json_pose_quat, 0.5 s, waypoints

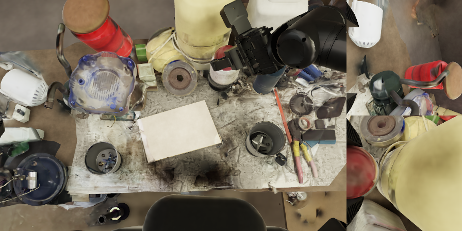R 538 -109 176, 43 25 -87, 50 -86 0, 75. L 369 553 223, 72 -38 -58, -47 -88 0, 94. Camera 145 6 868, 29 6 -95, -1 -100 -7
{"right": {"position": [0.538, -0.109, 0.176], "rotation": [0.065, -0.933, -0.252, -0.249], "gripper": 0.075}, "left": {"position": [0.369, 0.553, 0.223], "rotation": [0.109, 0.862, -0.214, 0.446], "gripper": 0.094}}

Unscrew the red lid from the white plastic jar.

{"right": {"position": [0.480, -0.064, 0.224], "rotation": [0.087, -0.905, -0.337, -0.243], "gripper": 0.033}}
